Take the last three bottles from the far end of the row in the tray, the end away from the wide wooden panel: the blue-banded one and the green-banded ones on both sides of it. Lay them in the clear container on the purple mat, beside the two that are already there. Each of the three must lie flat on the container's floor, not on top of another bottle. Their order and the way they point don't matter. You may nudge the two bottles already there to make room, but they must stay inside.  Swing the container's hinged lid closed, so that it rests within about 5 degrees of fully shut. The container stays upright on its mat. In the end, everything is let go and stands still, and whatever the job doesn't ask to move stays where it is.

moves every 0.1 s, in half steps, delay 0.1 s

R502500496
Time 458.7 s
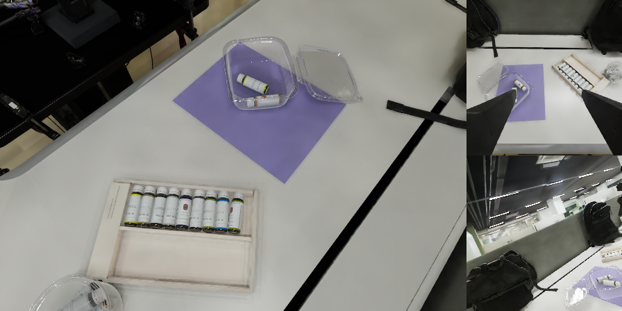C563 R469550350555566448432500427086

R510502485503504498500
R520502467505510497500
R532506451509516495500
R540512437510520494500
R548522423512524493500
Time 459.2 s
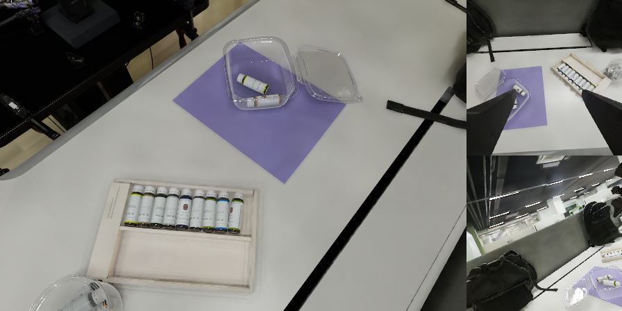C563 R474552342553567448427504432086

R552532411513528490500
R554542403515530489500
R556554395515532489500
R555568393516534488500
R552582391516536488500
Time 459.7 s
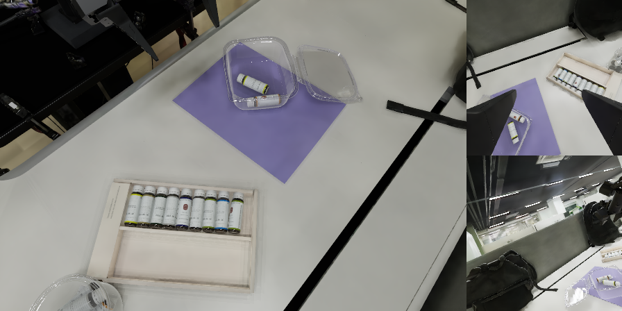C563 R488563319544570444413517453086

R547594394513536487500
R540602398512534488500
R533610406512534488500
R524612414511532487500
R516608425509530488500
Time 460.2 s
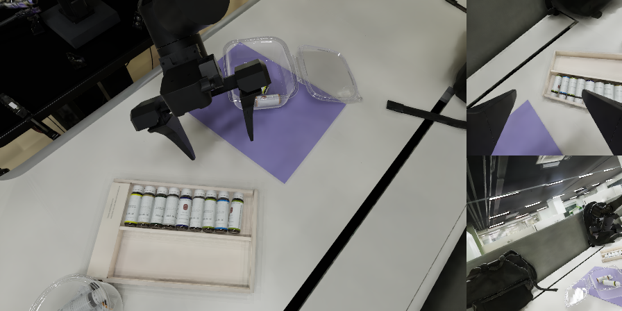C563 R498589294533574441406529484086

R509602437508526490500
R505592449507524491500
R503576461505520492500
R500556472503514494500
R499530482502508496500
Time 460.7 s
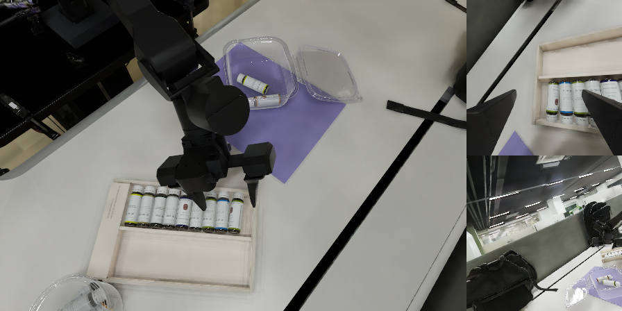C563 R500613281526575440407536505086

R500512493
hold
hold
hold
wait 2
R500510500500500500460
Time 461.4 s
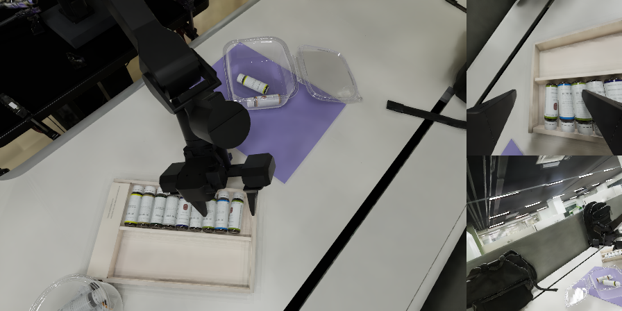C563 R500616280525576440407537508086

R501520502500500500460
R501528502500500500460
R501528502500500500460
R501518502500500500472
R498506501500500500486
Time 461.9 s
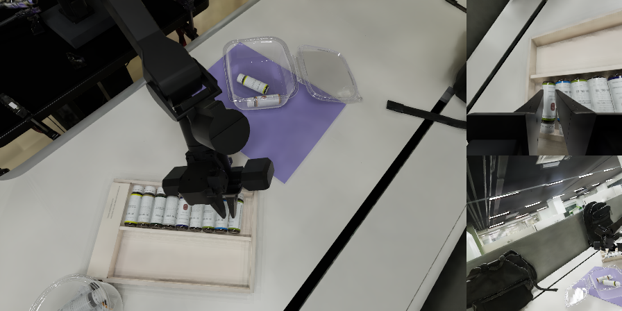C563 R500621280525575439407537508007

hold
hold
R500508500
R503520501
R503520501
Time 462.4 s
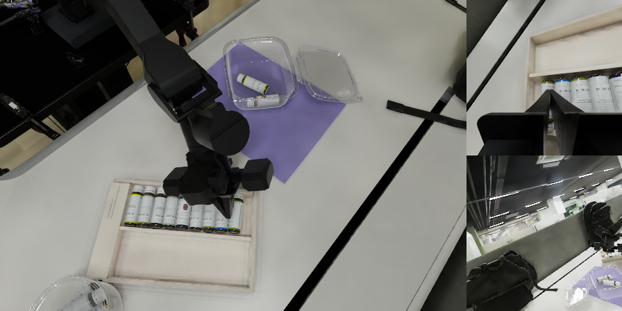C563 R500622280525575439407537508000

R498516501
R509504499
R518502499
R522500498
R521500499
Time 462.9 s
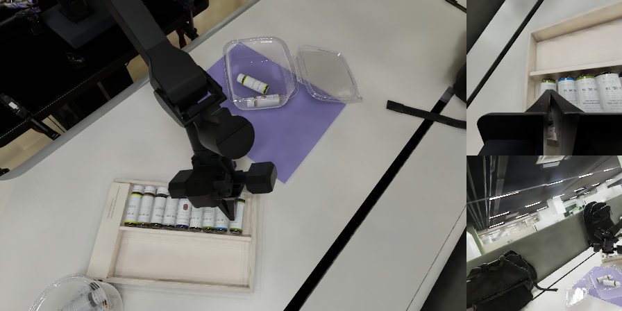C563 R503624280525575439408537507000

R513502499
R512504500
R514502501
R514504501
R507506500
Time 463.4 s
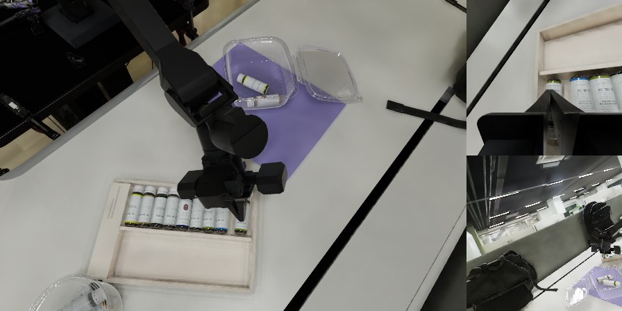C563 R507623279526575439408538507000

R502496503
R499488503
R496492505501500502527
R496492505501500502527
R491496505503502501522
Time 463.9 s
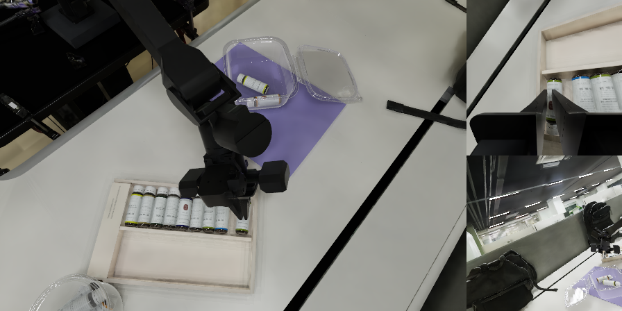C563 R507622280525576439407537508016

R491498505
R492498507504500502500
R491498505
R494496506
R492500507502500503500
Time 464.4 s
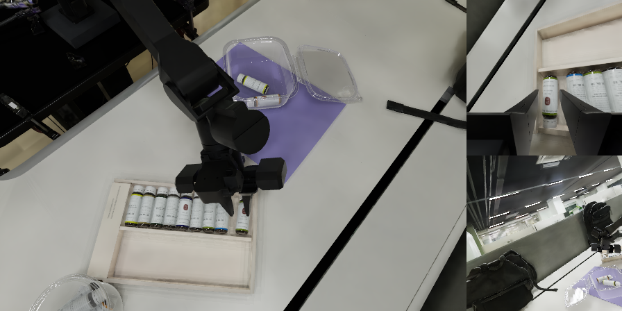C563 R505622282523577441407535509027

R496498505
hold
hold
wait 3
R506512499
R512522497
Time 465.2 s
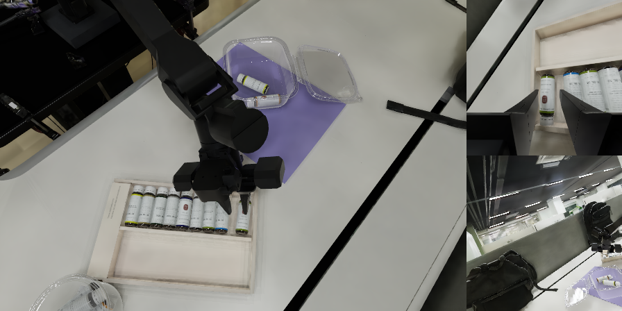C563 R504622282522578441406534510027

R508518498
R506518499
R509522499
R506518499
R504512500
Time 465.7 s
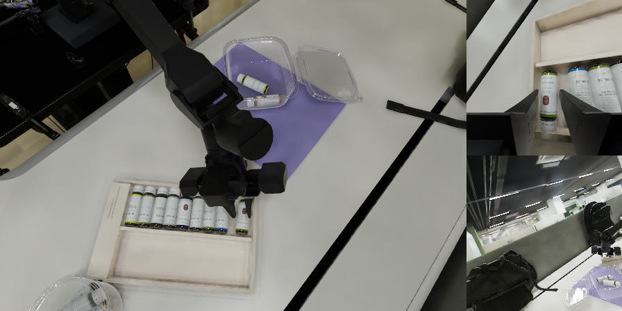C563 R506627282522578441406534509027

R502508499
R502506499499500498494
R502506499499500498494
R499504498500500500477
R499506503503500501479
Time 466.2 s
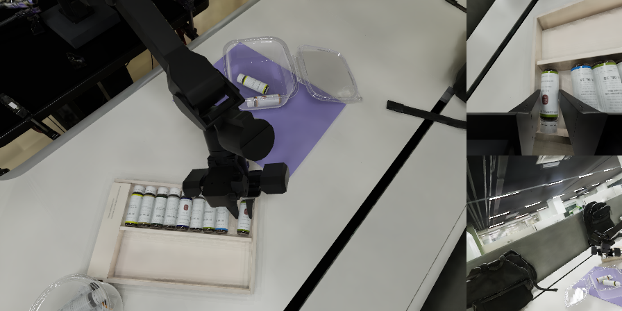C563 R507627282523577441407535509021

R497504499503500501482
R497506499501500502482
R498504501500500500482
R496496500
R494486501
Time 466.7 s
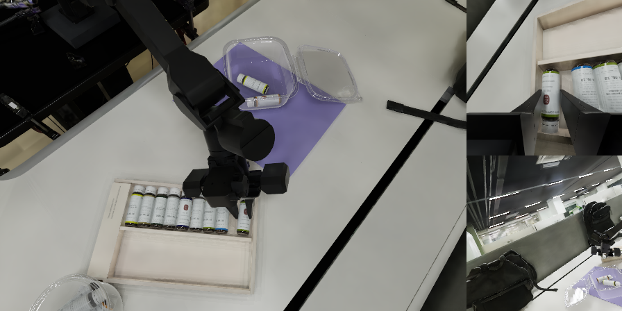C563 R507627282524577441407535509019

R492478502
R494472501
R496464500
R494458501
R489450502
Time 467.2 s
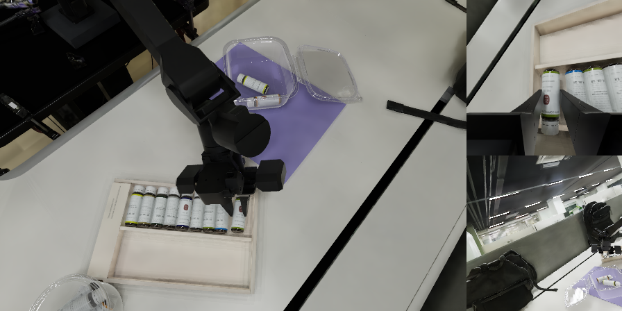C563 R505623282522578442407534510019

R489442502
R498426532500488504490
R506416561502476511490
R511444547501480509490
R507476517499492503490
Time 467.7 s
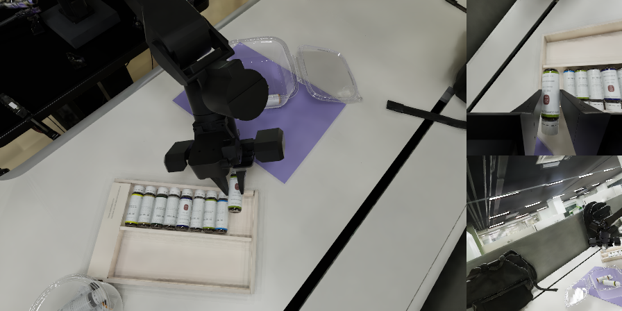C563 R504608289524580445405530501019

R499494498
R501496497
R504492500
R504492500
R501496502
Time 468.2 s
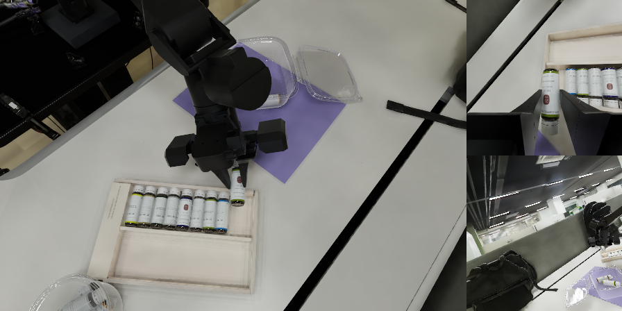C563 R504607290525580445404529500019

hold
hold
hold
hold
R510500513501494502490
R525500546502480508490
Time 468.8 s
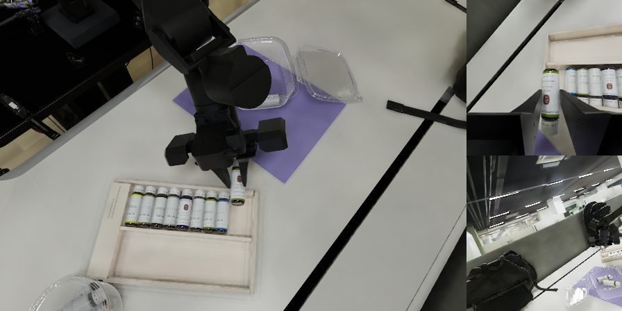C563 R504606290525580445404529499019

R546500594503460517490
R561504638504442523490
R560506673505428527490
R550506696505420527490
R532508708503416528490
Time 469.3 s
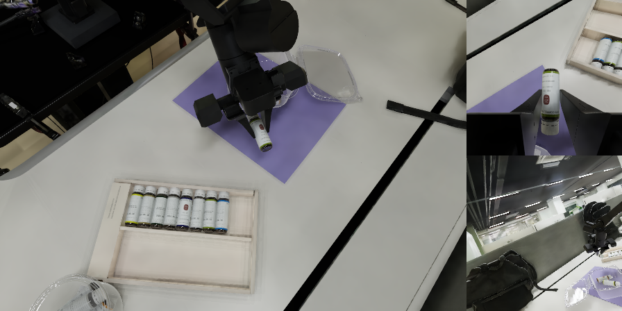C563 R516606320532586460410515458019

R513510704501416525490
R495510689502422522490
R481510657499432519490
R479508619501448513490
R484506572500468507490
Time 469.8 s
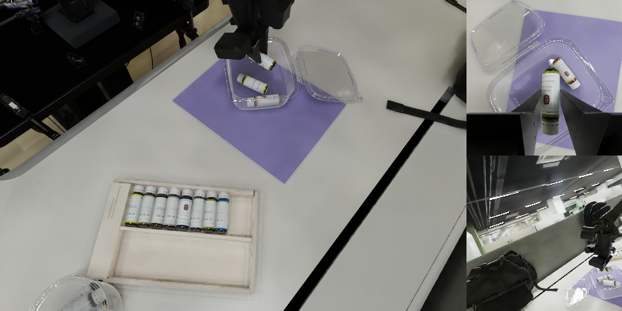C563 R516607366534593484454502411019

R493502527499486503490
R497500506
hold
hold
hold
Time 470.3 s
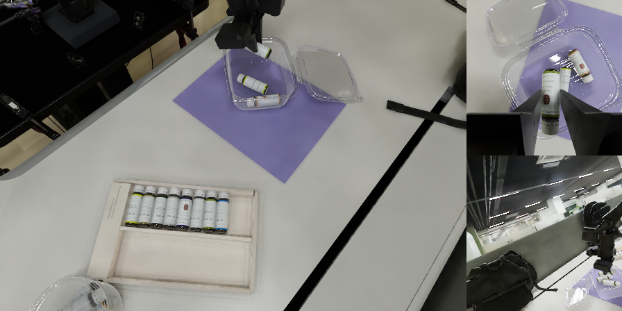C563 R515608372534593488463501407019

hold
R500512500499498498490
R501522497498496497490
R499530498498494497490
R501528497496494498490
R501528497496494498490
R500528496498494497490
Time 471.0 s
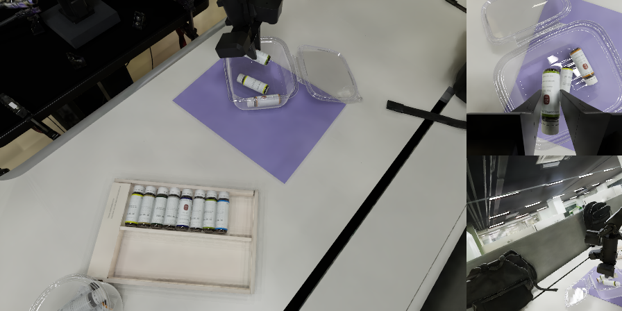C563 R515613371537592487466500406019

R499528498
R499530498
R501528502
R501526502
R500528500
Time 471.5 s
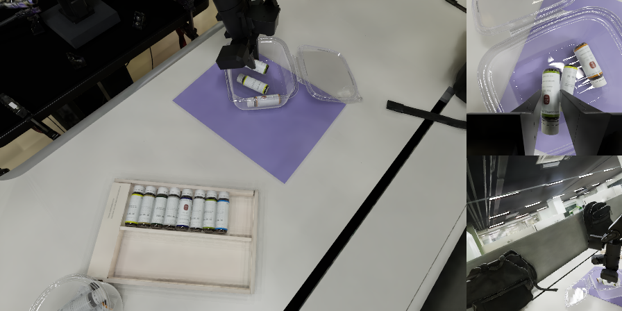C563 R514620371538591487469500405019

R502528499
R500522500
R500514500
R500506500500500500514
R500502500500500500510
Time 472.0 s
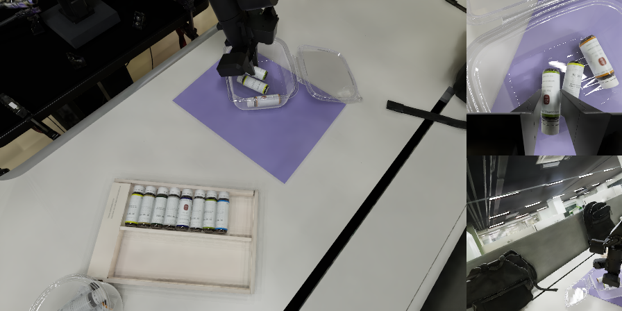C563 R514625371538591487469500405019

R500500500500500500509
hold
hold
hold
hold
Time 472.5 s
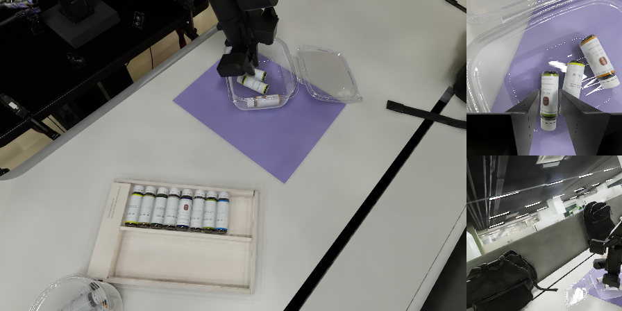C563 R514625371538591487469500405026

hold
R500482500
R500464500
R500432500500500500474
R498410501500500500474
R490414467501516497488
R482432434500532496500
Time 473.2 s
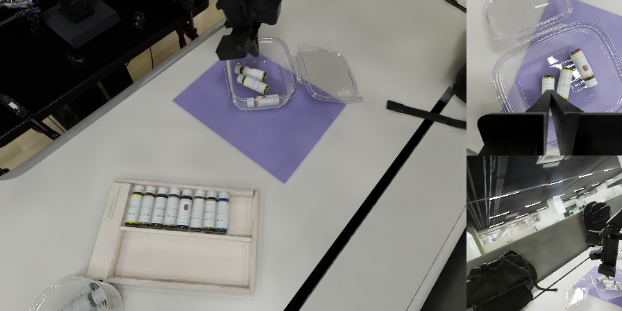C563 R515611370538591487468500405000

R486466448501526497500
R494488482499510498500
hold
hold
hold
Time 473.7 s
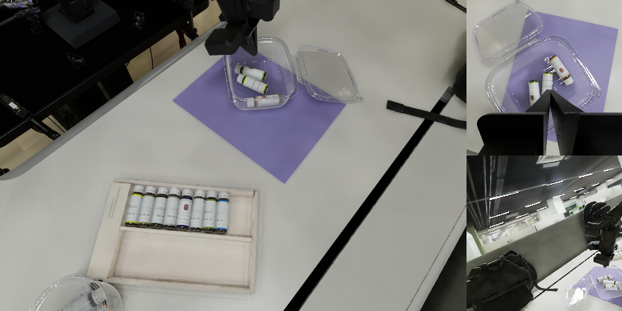C563 R513604363538591482455501411000

hold
R504502486502504499500
R508504451500520496500
R509510402499542491500
R506518357501560486500
R493524323501574481500
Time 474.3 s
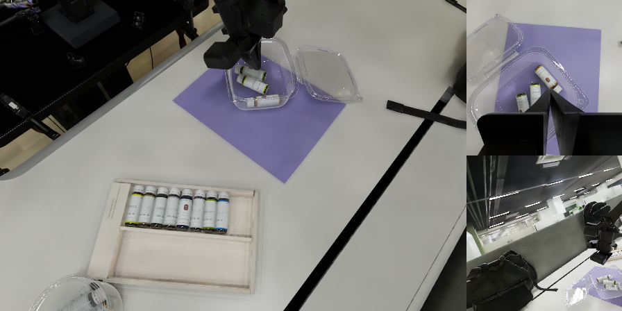C563 R514606350538589474440503420000

R477530303499582479500
R455534294498586478500
R438538300495584475500
R426538319495576475500
R421536347494566478500
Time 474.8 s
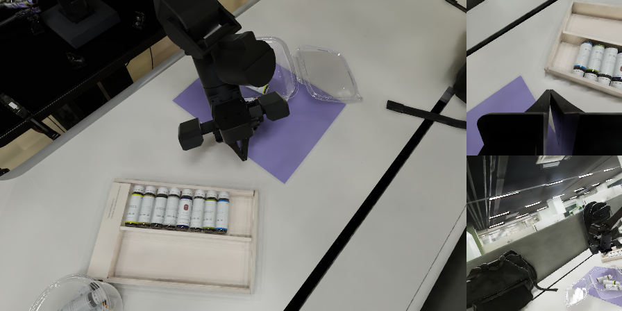C563 R505615301526582449404517478000

R431528387494550482500
R457518435496530489500
R482506473500512496500
R498502497
hold
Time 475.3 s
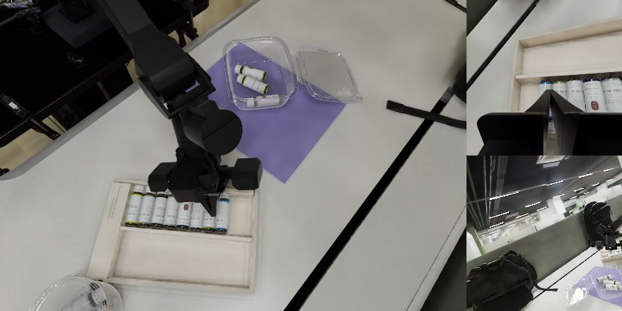C563 R494620281517578440404527508000

hold
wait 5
R500510500
R501516502
R502522503
R502522503
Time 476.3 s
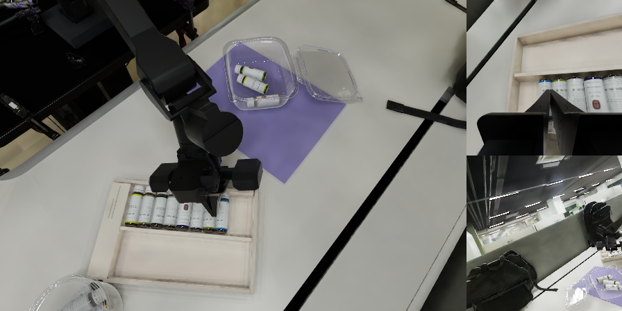C563 R494622281517579440404526508000

R501518502
R500512500
R511504498
R520502498
R524500497
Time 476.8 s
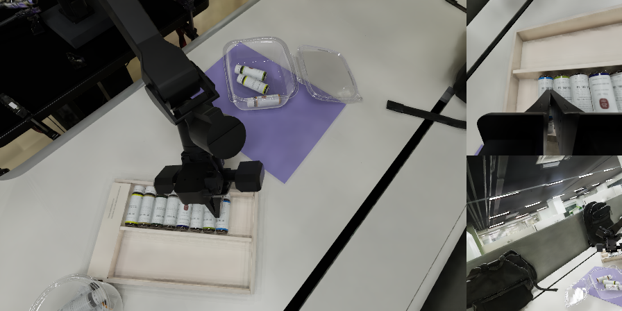C563 R496624281517578440404527507000

R525502499
R524504497
R525504499
R514496501
R503486501
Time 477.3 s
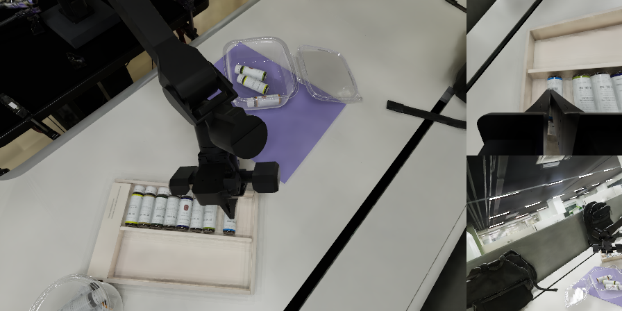C563 R502624281517578440404527507000

R492490507504500502530
R489494513505502504530
R486498515506500506524
R486498515506500506500
R493508509
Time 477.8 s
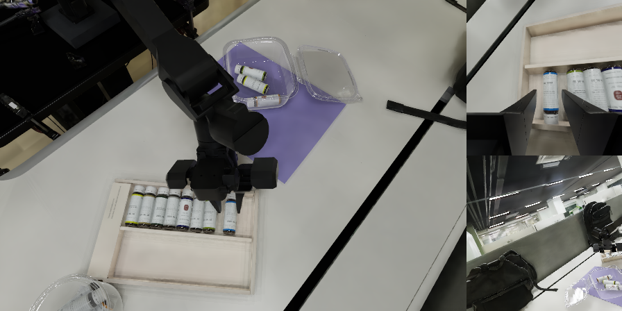C563 R500622283514581443403523509031

R504518502
R506526499
R506528499
R503520498
R503510498
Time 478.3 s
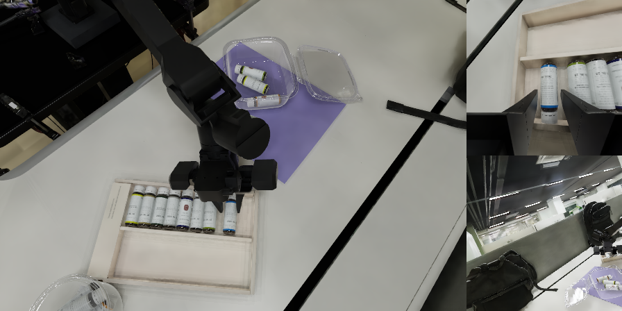C563 R501627284514582444403522508030

R501504497500500500492
R501502497500500500492
R500502500500500500477
R500500500500500500478
R498502501500500500481
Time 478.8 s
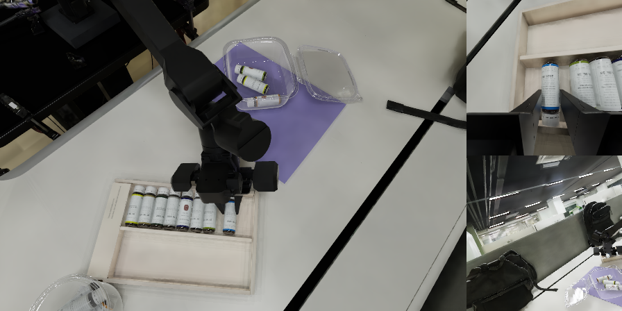C563 R501628284514581444403522508019

R498502501500500500482
R498504501501500502482
R496492500
R496480500
R493476500
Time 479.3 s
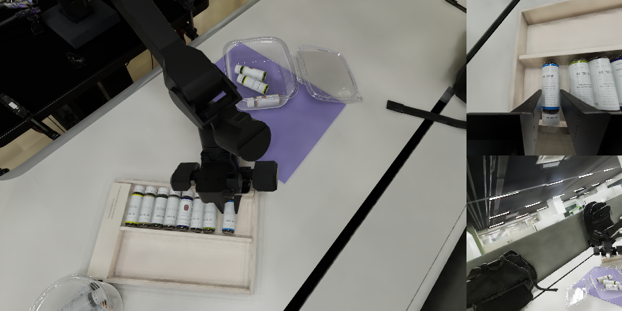C563 R501628284513582444403522509019

R493472500
R491468501
R491464501
R489452502
R485446502
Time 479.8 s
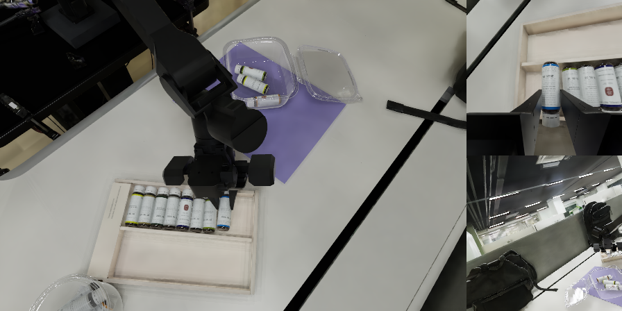C563 R499621285513582444403521509019

R500428523504504495490
R513416546509506492490
R528418572513504490490
R534426585513502490490
R518460554509500495490
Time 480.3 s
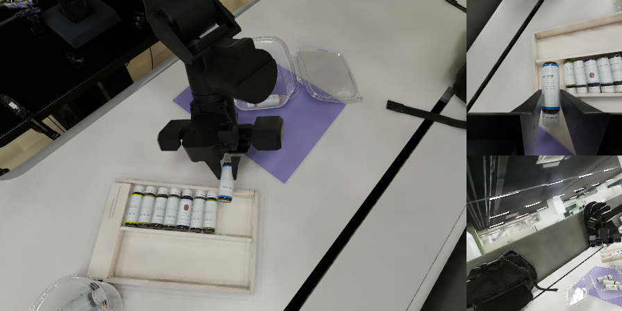C563 R501603294515585449404525513019

R507486519
R496498498
R499498498
hold
R501496497
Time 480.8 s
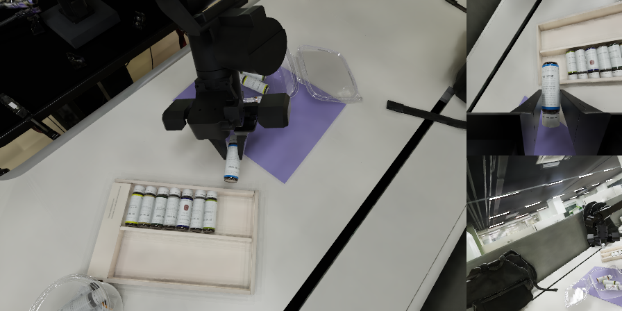C563 R502600299516586452404526514019

hold
hold
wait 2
R521504527502498499490
R567512598510490497490
R610526686518482494490
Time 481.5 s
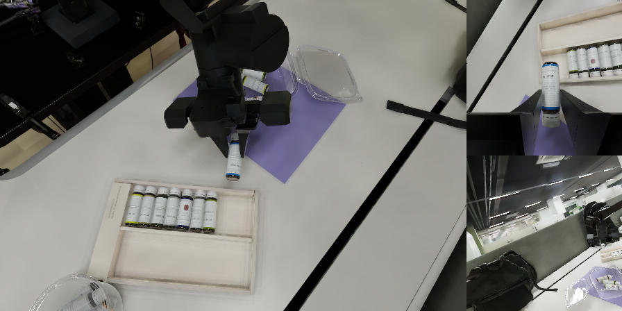C563 R505600303517586453404526513019

R620532752523476496490
R596534770524476497490
R558528737521480499490
R524520655514486501490
R506508561505496501490
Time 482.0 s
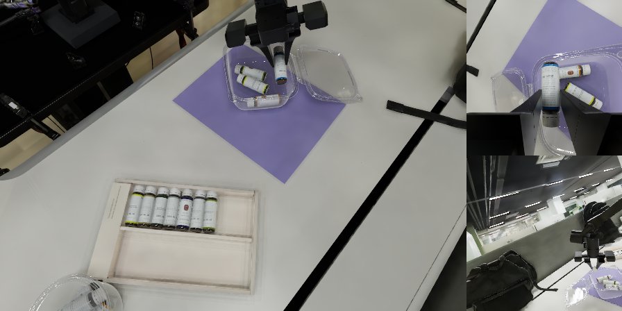C563 R527606360526593472404527500019

R499502510
hold
hold
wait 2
R501512502502500499490
R502522499503502498490
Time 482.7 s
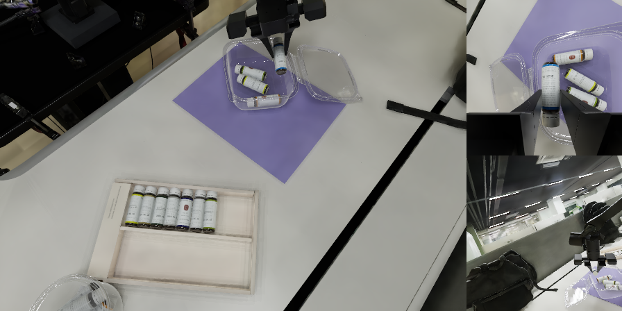C563 R527607365526593473404526500019

R502528499502502496490
R502528499502502496490
R502528499502502496490
R503526498504504495490
R502528499
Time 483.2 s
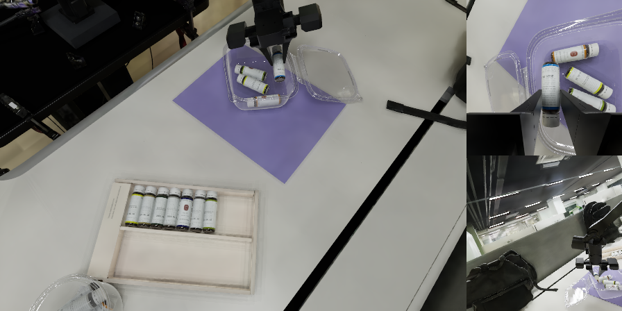C563 R527613364528593475404529502019

R501528502
R501526502
R503526501
R502526499
R500526500
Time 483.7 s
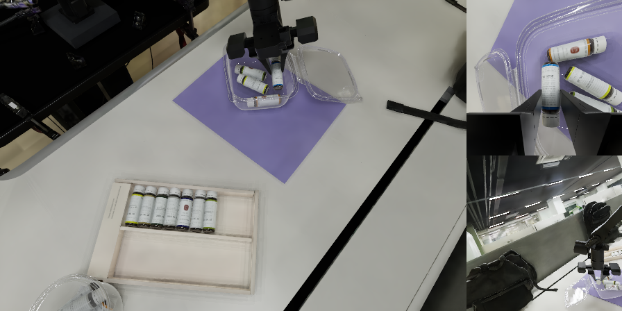C563 R527620364528593476405530503019

R500520500
R502514499
R500508500501500502514
R500502500500500500509
R500500500500500500509
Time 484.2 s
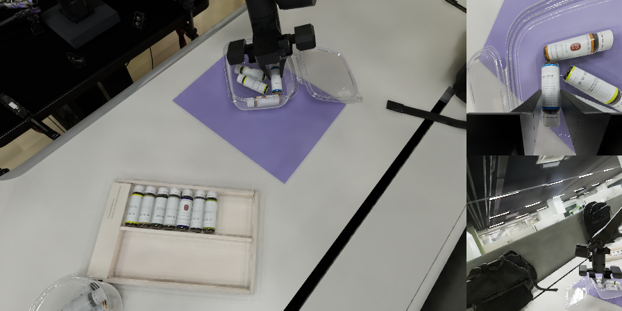C563 R527624364528593476405530503025

hold
hold
hold
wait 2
R500482500
R500464500
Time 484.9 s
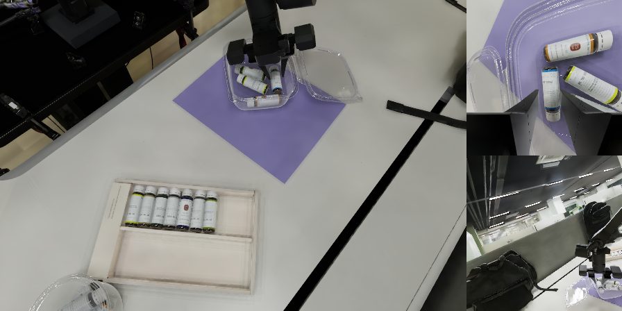C563 R527623364528593476405530504027

R500432500500500500473
R499408498499500498473
R483414468495498499488
R468430438491498501500
R474466452492498502500
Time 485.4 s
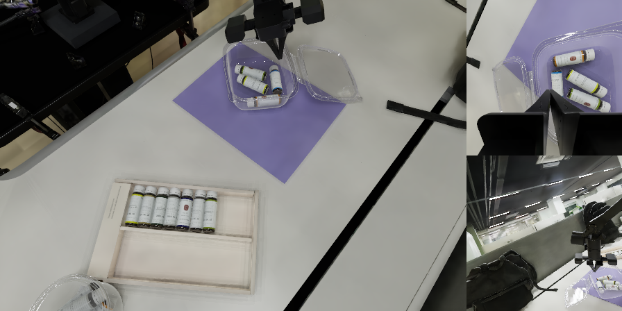C563 R526606361529592474405530502000

R492486486
R503502505
hold
hold
hold
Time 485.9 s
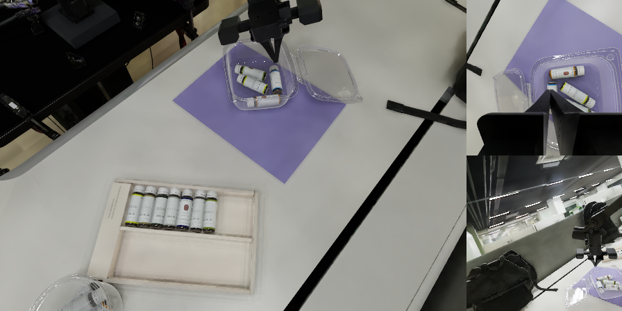C563 R524603356528592472404529501000

hold
R497504479497502499500
R487514419491504501500
R468530347485508502500
R440544287478510506500
R407550260474514511500
